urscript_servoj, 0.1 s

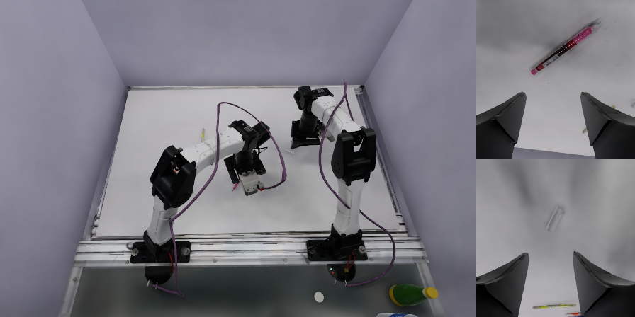R joints 12 123 107 -75 4 109, 407 -192 79, -2 -8 -100, -99 11 1, 53. L joints -48 116 98 -72 5 113, 286 21 85, -8 -6 -100, -33 94 -3, 66. Camera -167 45 951, 49 -1 -87, -1 -100 0
servoj([0.2141, 2.1401, 1.8639, -1.3117, 0.0754, 1.9014]) # right
rq_move(99) # right
servoj([-0.8349, 2.0267, 1.7113, -1.2651, 0.0872, 1.9766]) # left
rq_move(58) # left

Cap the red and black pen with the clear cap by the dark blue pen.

servoj([0.2143, 2.1404, 1.8626, -1.3090, 0.0764, 1.9011]) # right
servoj([-0.8443, 2.0573, 1.7271, -1.2876, 0.0764, 1.9916]) # left
rq_move(56) # left
